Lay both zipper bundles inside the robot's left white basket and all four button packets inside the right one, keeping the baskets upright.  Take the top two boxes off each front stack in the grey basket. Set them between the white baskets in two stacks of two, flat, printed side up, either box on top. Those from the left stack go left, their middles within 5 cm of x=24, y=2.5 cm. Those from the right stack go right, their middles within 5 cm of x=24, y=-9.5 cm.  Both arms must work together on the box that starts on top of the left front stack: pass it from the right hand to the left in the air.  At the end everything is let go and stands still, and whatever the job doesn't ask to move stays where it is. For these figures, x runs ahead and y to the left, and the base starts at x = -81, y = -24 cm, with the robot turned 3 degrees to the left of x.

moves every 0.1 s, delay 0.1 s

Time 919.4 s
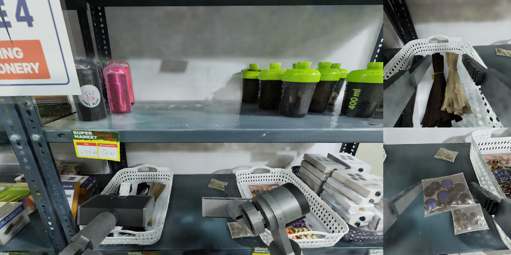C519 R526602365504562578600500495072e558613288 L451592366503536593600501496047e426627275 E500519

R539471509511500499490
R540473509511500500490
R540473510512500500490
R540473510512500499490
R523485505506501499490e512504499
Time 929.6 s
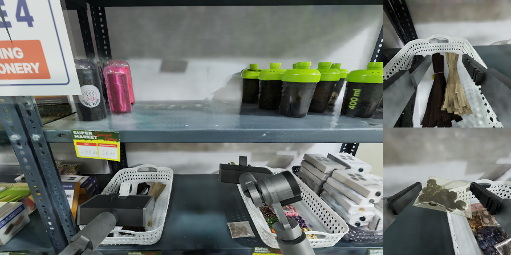C519 R545589400517534592598500482075e566613293 L451592366503536593600501496047e426627275 E500519

hold
hold
R505502499499500500490e500501498
R519510497495501501490e499503496
R534521493489502502490e497504493
R545530488485502502490e496504492
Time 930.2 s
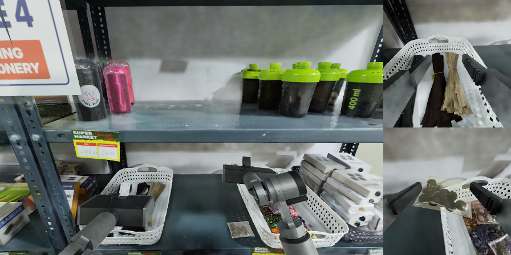C519 R551593399518540590598499481075e566614292 L451592366503536593600501496047e426627275 E500519

R551537484484501503490e497506490
R550540480484500504490e497506490
R544540478485499504490e498505491
R534533480488499504490e498504493
R520520487493500503490e499502496
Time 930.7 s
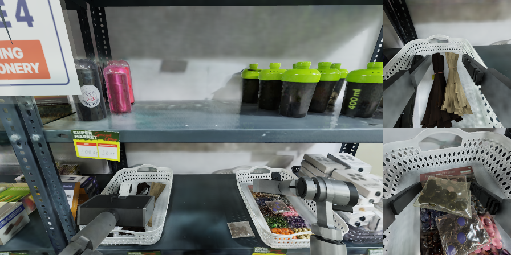C519 R576613389515565575598499481075e565616287 L451592366503536593600501496047e426627275 E500519

R507507495e500501498
R501502499
R500501499
hold
hold
R500501500500499499518
